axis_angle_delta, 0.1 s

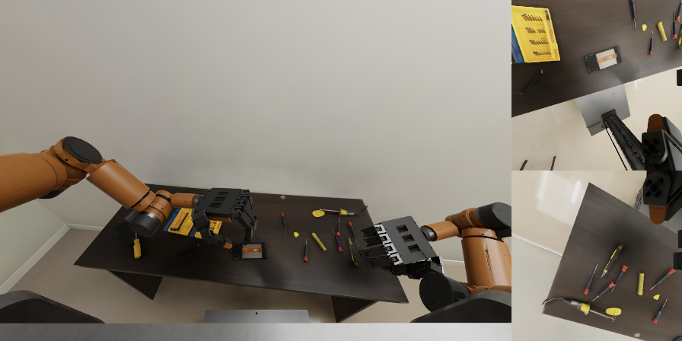R 344 -419 146, 5 13 -99, -39 -91 -14, 37, tips -96 -76 147, -94 -112 150, -70 -130 148, -37 -90 43, -19 -109 35. L 369 58 258, -47 -19 -86, 37 -93 0, 43, tips -95 76 147, -99 119 151, -74 137 150, -37 91 43, -19 109 35. Base. Camera 93 1 804, 75 0 -66, 0 -100 0

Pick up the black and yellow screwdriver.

right rotation: 0.83 -0.24 0.50 0.1; gripper: 3.6; thumb: 0.0 0.0 0.0; index: 0.0 0.1 0.0; middle: 0.1 0.1 0.0; ring: 0.0 0.0 0.0; little: 0.0 0.0 0.0
left gripper: 4.2; thumb: 0.0 0.0 0.0; index: 0.1 -0.1 0.0; middle: 0.0 0.0 0.0; ring: 0.0 0.0 0.0; little: 0.0 0.0 -0.1
base: 1.0 -0.1 0.1
